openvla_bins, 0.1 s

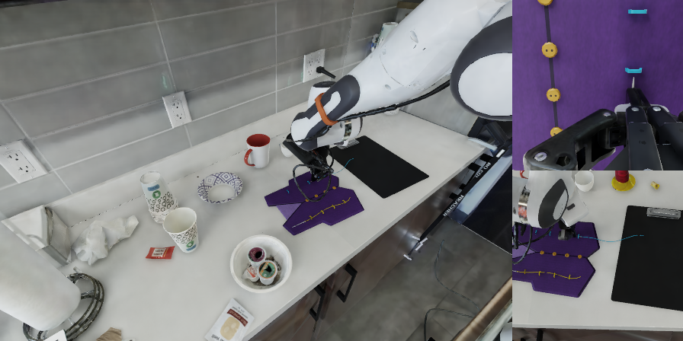R 209 27 891, 7 76 65, -44 -56 70, 1. Camera 631, -6 -76 -65

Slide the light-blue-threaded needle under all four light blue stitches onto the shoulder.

127 129 128 128 128 128 0
